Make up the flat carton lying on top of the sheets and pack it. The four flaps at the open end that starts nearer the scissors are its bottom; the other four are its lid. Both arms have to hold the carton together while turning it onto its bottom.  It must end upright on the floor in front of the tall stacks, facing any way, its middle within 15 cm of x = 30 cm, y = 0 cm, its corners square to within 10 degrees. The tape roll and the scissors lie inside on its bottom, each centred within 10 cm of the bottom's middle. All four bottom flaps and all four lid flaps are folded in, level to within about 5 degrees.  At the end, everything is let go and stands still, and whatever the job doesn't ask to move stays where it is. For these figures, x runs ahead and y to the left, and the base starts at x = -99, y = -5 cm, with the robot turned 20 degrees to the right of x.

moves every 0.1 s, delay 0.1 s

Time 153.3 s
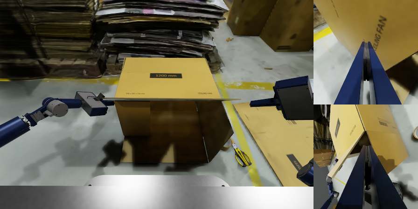C549 R602619356441566545561574471000e619618281 L440659393555561557572500430000e367605284 E500548

R511518502519484477500
R511518502519484477500
R509521501518485478500
R506524500517486479500
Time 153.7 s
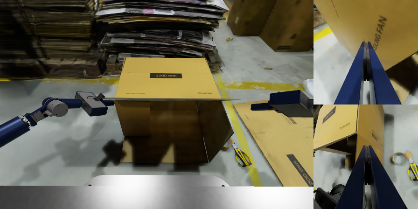C549 R606626358452570553585551509000e624622271 L440659393555561557572500430000e367605284 E500548

R498534498515487481500
R491542496512488484500
R483553493510489485500
R477559492508491486500
